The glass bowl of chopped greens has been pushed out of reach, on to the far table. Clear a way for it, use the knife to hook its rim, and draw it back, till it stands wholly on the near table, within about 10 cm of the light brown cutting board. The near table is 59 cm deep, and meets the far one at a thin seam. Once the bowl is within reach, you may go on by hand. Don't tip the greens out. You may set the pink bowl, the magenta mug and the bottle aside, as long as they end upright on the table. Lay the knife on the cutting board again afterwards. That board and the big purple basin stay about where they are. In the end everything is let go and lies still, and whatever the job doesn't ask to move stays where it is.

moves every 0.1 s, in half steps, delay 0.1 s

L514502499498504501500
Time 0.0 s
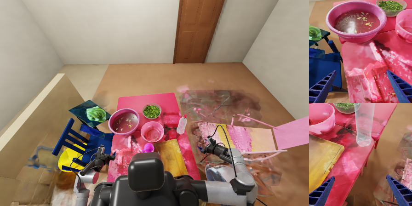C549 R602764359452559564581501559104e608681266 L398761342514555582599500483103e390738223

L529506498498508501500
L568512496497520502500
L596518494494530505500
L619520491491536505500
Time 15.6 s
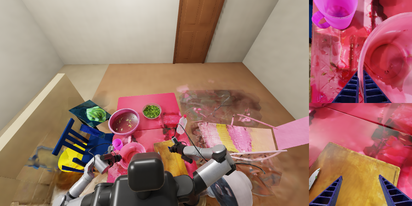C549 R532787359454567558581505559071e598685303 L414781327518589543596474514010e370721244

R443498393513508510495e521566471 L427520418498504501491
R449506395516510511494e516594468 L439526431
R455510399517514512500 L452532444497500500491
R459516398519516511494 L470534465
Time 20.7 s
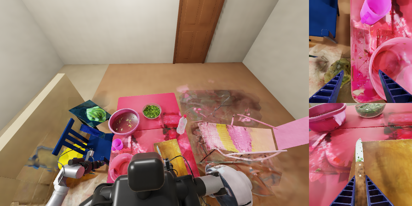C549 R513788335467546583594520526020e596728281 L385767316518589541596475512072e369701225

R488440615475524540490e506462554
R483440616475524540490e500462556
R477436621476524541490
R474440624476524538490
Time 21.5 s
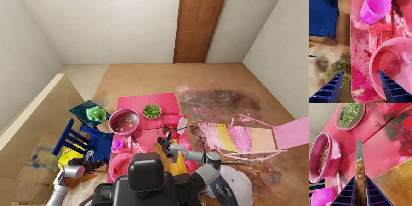C549 R504770380465561571569568476020e590714307 L385767316518589541596475512072e369701225

R473464629474526535490
R476468630476524534490
R476474630474526535490
R479482630474526535490
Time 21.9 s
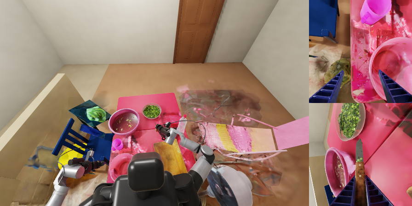C549 R497765404460565565544575451020e578713319 L385767316518589541596475512072e369701225

R481488623476524534490
R488492618476524531490
R492496597481520525490
R495494579485518519490
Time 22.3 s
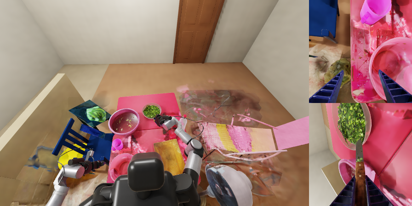C549 R493763426455566560520573434020e561712328 L385767316518589541596475512072e369701225

R499498551490512513490
R500498533493508508490
R501500514495504504490
R499498506
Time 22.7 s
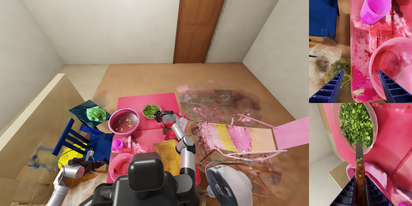C549 R492763434454567559511570429020e550710332 L385767316518589541596475512072e369701225

hold
hold
hold
hold
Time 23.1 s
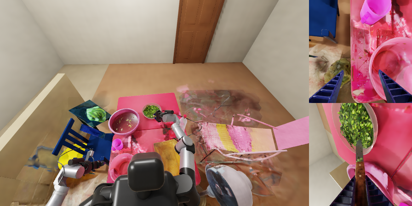C549 R492763434454567558511570429020e548709332 L385767316518589541596475512072e369701225

hold
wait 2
R500506500
R500514500
R500528500
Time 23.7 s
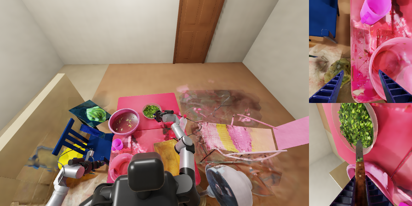C549 R492764434453567558511570429020e547710332 L385767316518589541596475512072e369701225

R501540502
R503546500
R504544502
R504528495493504500490
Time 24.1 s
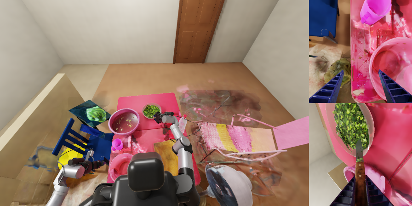C549 R492772434453567558512570429020e544711332 L385767316518589541596475512072e369701225

R503510490489504499490e494494502
R502494486490502497490
R503494480488504497490
R499492476486502495490
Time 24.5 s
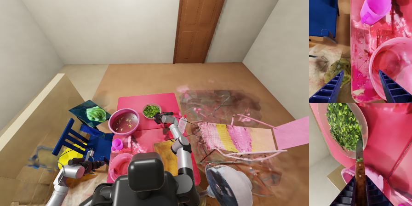C549 R492771432455571554508564423020e543710333 L385767316518589541596475512072e369701225

R496494472484502495490
R496494468482504496490
R496494468479506496490
R493494465479506496490
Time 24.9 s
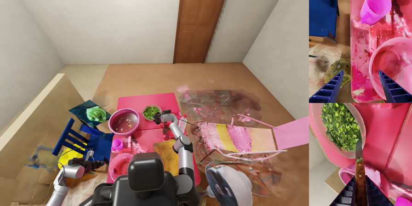C549 R491769426458578546506553416020e545707333 L385767316518589541596475512072e369701225

R493494465479508496490
R492496460482506496490
R489498460485508497490
R489502456490508497490
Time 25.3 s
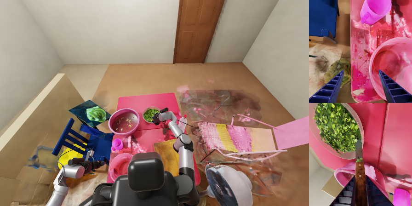C549 R488766420462584539500542409020e547705334 L385767316518589541596475512072e369701225

R488506451494506499490
R487508447496506498490
R486510445496506498490
R483510445496506498490
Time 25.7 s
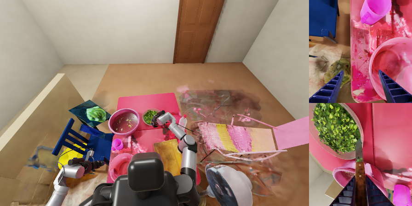C549 R486766411465585539494540408020e554707332 L385767316518589541596475512072e369701225

R483510448494508499490e520520490
R479508446494510499490e511520491
R476508443493510500490
R472506441493510500490
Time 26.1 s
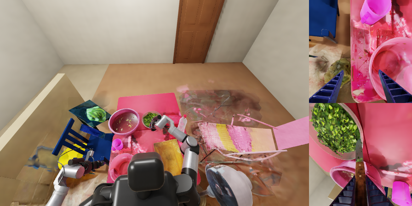C549 R481766402467586540486537408020e557709331 L385767316518589541596475512072e369701225

R472506444492514499490
R466506443492516499490
R459506441493516500490
R456504443493516500490
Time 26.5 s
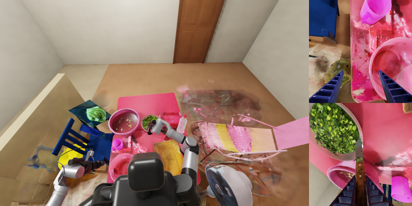C549 R476766392472588539473532409020e555710331 L385767316518589541596475512072e369701225

R456502446493516500490
R459502456494514502490
R464502462494512502490
R476502476496508501490
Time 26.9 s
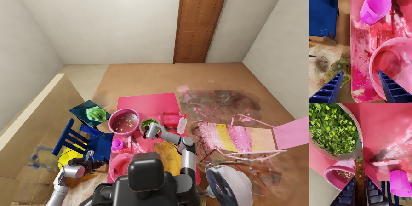C549 R468766384476589538461527412020e550711331 L385767316518589541596475512072e369701225

R483502481498504501490
R493502490
R494502492
R498504494
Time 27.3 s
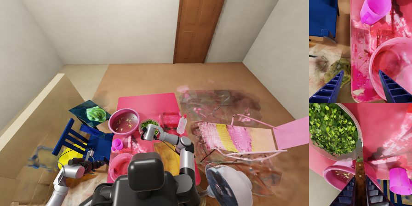C549 R466765382477589538459527413020e548712332 L385767316518589541596475512072e369701225

R498504494
R498504494
R498504494
R498504497
R499502498
R499502498
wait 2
R496502495
R492500493500504500490
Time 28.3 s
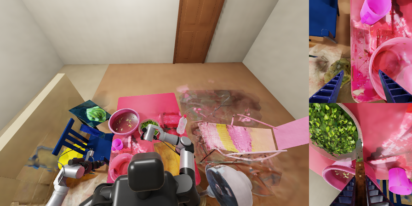C549 R466766382476589538460527413020e547712332 L385767316518589541596475512072e369701225

R482500483498506501490
R473498478497508502490
R464496470497508502490
R463494468497510502490
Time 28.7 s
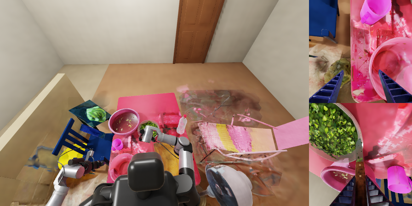C549 R461766377478590537453524415020e544713332 L385767316518589541596475512072e369701225

R462494466498506501490
R462494466498504501490
R464494467
R466494466501502502490
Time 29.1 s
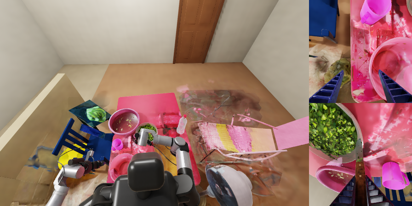C549 R454766370478591536450521416020e537714331 L385767316518589541596475512072e369701225

R469494463
R468494459
R468496459
R468496459
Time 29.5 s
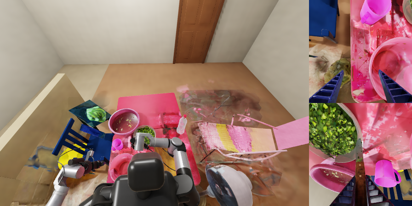C549 R448766362479591537449521417020e532715331 L385767316518589541596475512072e369701225

R469496460
R469494460
R473494465e478478504
R477494470e482472506
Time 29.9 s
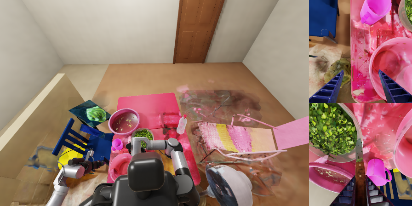C549 R442767354479591536448521417020e527715330 L385767316518589541596475512072e369701225

R487494483
R490494490
R495484496
R498474504e501466512
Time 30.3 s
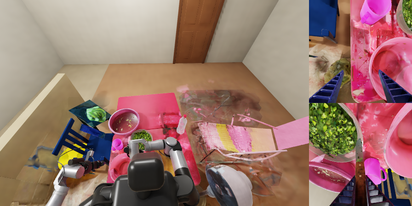C549 R441766351479591536449521417020e525711331 L385767316518589541596475512072e369701225

R504454512e507450515
R507440520
R505446519
R502460516
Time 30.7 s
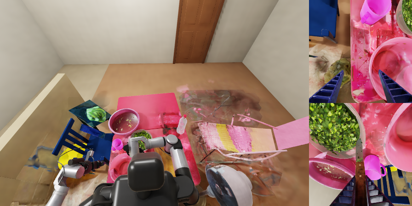C549 R441758352478591536449521416020e525705333 L385767316518589541596475512072e369701225

R503478510
R503488510e505480504
R502492509e504482505
R502492509
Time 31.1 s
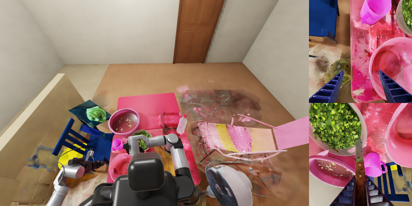C549 R442755352478591536450521416020e526702333 L385767316518589541596475512072e369701225

R500494507
R500494507
R502494506
R501496504
hold
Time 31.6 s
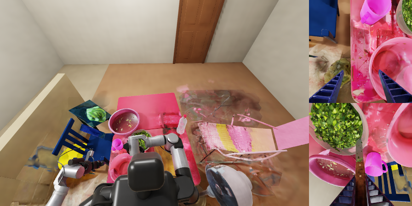C549 R442755353478590537449522417020e526701333 L385767316518589541596475512072e369701225

hold
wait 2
R510502503502496496490
R516504505504490492490
R540510512513480480490
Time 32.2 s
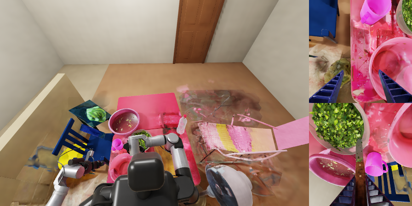C549 R443755354479590538452524416020e527700334 L385767316518589541596475512072e369701225

R556516517519470473490
R570518522523464467490
R575520523525460463490e542470508
R577520521525460463490e540468507
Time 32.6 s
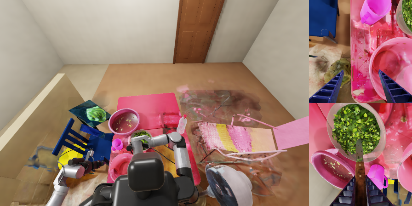C549 R457758358489587548482545413020e533697335 L385767316518589541596475512072e369701225

R574520521526460465490
R575524515525458463490
R573530507525458463490
R576534500525460463490
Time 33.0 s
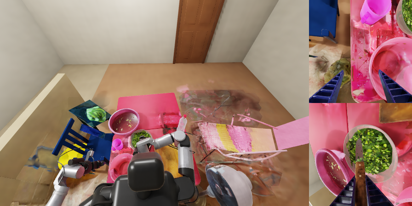C549 R472762363494579562521561424020e542693336 L385767316518589541596475512072e369701225

R577538491524460462490
R577540489524458462490
R577544486522458463490
R579546482522460463490
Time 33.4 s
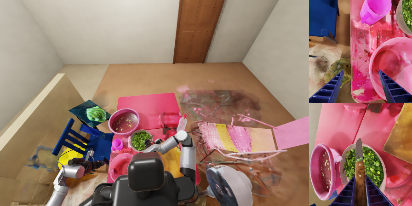C549 R486769362493567574557563448020e549693335 L385767316518589541596475512072e369701225

R580546479524462462490
R582548472522460460490e549550485
R581548468522460460490e563562480
R585554457521464461490
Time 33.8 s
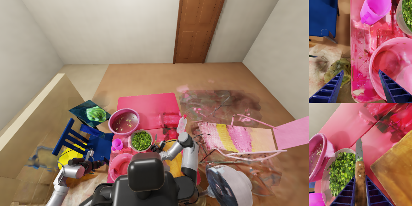C549 R501777358486554583584551480020e559700331 L385767316518589541596475512072e369701225

R582552452521462461490
R585554447519464463490e643584397
R586554444519464463490e635558383
R584552448520466464490
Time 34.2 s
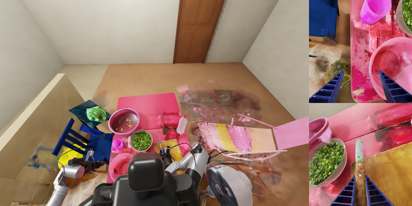C549 R515785350474544586595527515020e580713316 L385767316518589541596475512072e369701225

R582554449520464464490
R571556451517470469490e557506420
R564560456513478475490
R538556468506488485490
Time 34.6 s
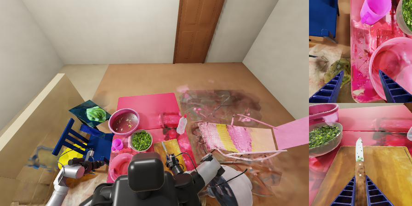C549 R528794341463538585592504538020e594716301 L385767316518589541596475512072e369701225

R526554475501496492490
R506538485e509524460
R506524495e514516456
R510510500
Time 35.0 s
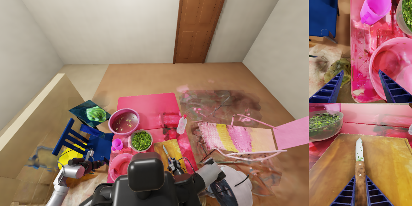C549 R531802338462539584592501540020e595720295 L385767316518589541596475512072e369701225

R504504499
R503504498
R503504498
R503504498
R500502497
R502502499
hold
R500502500500500500526
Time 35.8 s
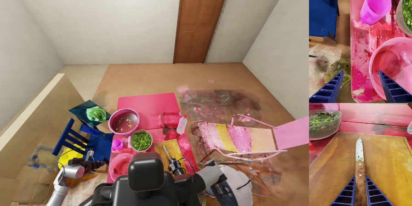C549 R532803338463539584592501540020e596721293 L385767316518589541596475512072e369701225

R500500500502500499526
R500500500500500500522
hold
hold
